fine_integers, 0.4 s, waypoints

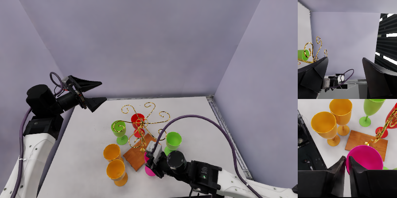R 158 0 208, 45 78 -44, 87 -50 1, 6. L 356 181 462, 67 -75 0, 1 0 100, 79. Camera -51 6 831, 69 -3 -72, -5 -100 0
15778,-37,20799,-19800,-11522,-12439,627,35574,18121,46166,14958,5762,5648,7880

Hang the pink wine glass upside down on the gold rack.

9642,-404,27027,-15073,-12841,-12153,0,34010,16676,46273,15136,5252,5268,7880
